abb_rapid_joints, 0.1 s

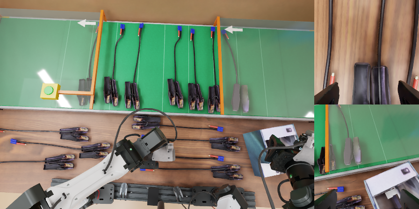R joints -56 47 61 -62 -32 -31, 193 -370 281, 75 -16 -64, -21 -98 0, 67. L joints -53 86 46 -35 9 33, 156 2 59, 3 -31 -95, -100 -6 -1, 62. Camera 145 3 858, 25 -1 -97, 3 -100 2
T_ROB_R: MoveAbsJ [-55.6,47.4,60.8,-62.3,-31.8,-31.4], vmax, fine, tool0;
T_ROB_R: g_MoveTo 66.5;
T_ROB_L: MoveAbsJ [-52.5,85.7,45.7,-34.8,8.7,33.1], vmax, fine, tool0;
T_ROB_L: g_MoveTo 62.5;

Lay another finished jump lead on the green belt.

T_ROB_L: MoveAbsJ [-52.9,86.2,45.6,-34.7,8.9,32.9], vmax, fine, tool0;
T_ROB_L: g_MoveTo 62.8;
